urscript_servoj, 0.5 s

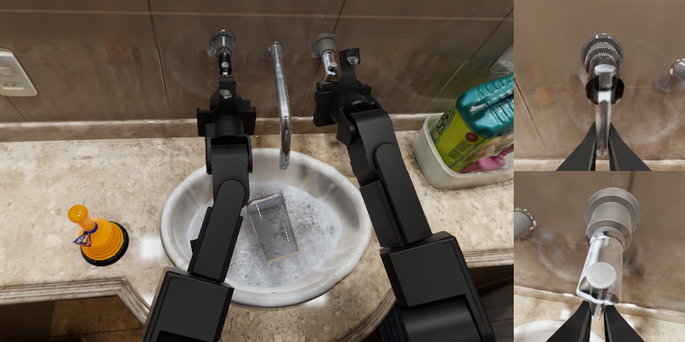R joints -72 3 30 -39 -28 -5 41, 900 -104 254, 89 18 -43, 20 -98 1, 11. L joints 62 6 -20 45 11 20 -21, 892 89 252, 100 3 -9, 3 -100 1, 10. Torso joints 100. Base. Camera 429 109 794, 46 -12 -88, -6 -99 10
servoj([-1.2479, 0.0480, 0.5192, -0.6812, -0.4948, -0.0834, 0.7169]) # right
rq_move(227) # right
servoj([1.0744, 0.0994, -0.3471, 0.7840, 0.1834, 0.3443, -0.3672]) # left
rq_move(229) # left
set_torso([0.100])
set_base([0.000, 0.000, 0.0000])

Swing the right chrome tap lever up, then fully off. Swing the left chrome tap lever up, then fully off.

servoj([-1.2430, 0.0582, 0.5321, -0.6964, -0.4780, -0.0862, 0.7220]) # right
rq_move(249) # right
servoj([1.0821, 0.1023, -0.3666, 0.7817, 0.2263, 0.3628, -0.3523]) # left
rq_move(255) # left
set_base([0.000, 0.000, 0.0022])
